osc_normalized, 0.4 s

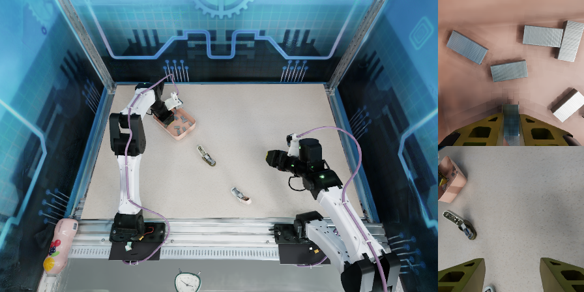R 245 -197 157, 63 46 -63, 13 -86 -50, 42. L 503 245 23, 13 -17 -98, -74 -67 2, 11. Camera -169 -1 944, 50 1 -86, 1 -100 0

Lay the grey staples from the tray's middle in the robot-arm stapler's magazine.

[0.000, 0.000, 0.000, 0.000, 0.000, 0.000, 0.09, -0.160, -0.291, 0.211, 0.090, -0.064, -0.394, 0.86]
